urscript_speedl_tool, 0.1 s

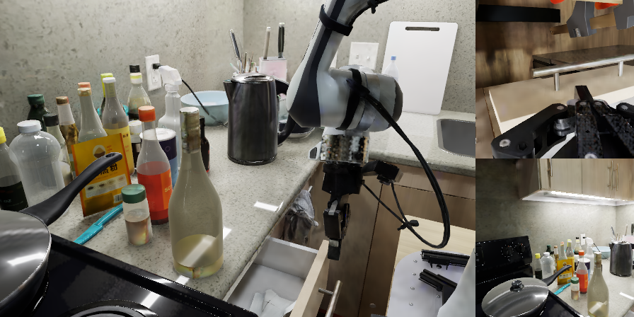R 180 424 516, -11 89 -44, -46 -44 -77, 0. Camera 422, 0 41 91, 100 0 0

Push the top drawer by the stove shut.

speedl(in_tool([0.081, -0.031, 0.044, 0.00, 0.00, 0.00]), a=5)
rq_move(255)
